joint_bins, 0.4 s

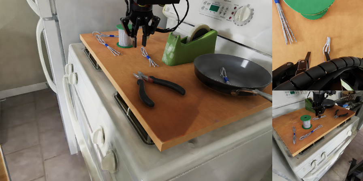R joints 8 10 2 -109 0 121 -63, 599 105 112, 2 1 -100, 95 -31 2, 33. Camera 175 -368 336, 55 62 -56, 77 -64 5

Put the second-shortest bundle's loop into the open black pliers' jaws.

129 139 128 138 128 129 131 92
